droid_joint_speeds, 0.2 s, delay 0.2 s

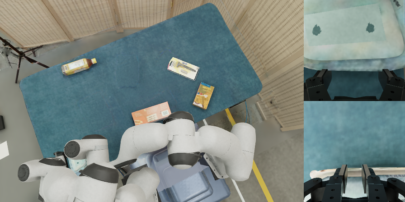R joints 55 47 17 -81 -15 128 124, 271 433 75, 0 3 -100, -100 5 0, 20. L joints 29 5 24 -147 -14 141 113, 252 565 78, -1 -21 -98, -100 6 0, 61. Camera 144 131 1342, 21 -9 -97, -37 -93 1

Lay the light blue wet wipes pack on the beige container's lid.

[-0.03, -0.09, 0.00, -0.14, 0.01, 0.04, 0.00, 0.76, 0.03, 0.05, 0.02, 0.08, -0.01, -0.04, 0.04, 0.28]
